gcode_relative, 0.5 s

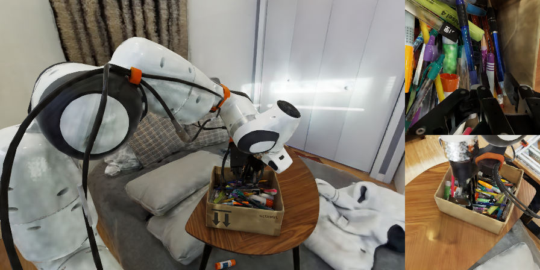R 533 -96 83, 16 37 -92, 83 46 33, 20. Camera -60 -333 586, 73 52 -45, 57 -82 -3

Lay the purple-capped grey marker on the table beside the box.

G91 G1 X0.2 Y-0.6 Z-0.2 A0.0 B0.0 C0.0 S20.3
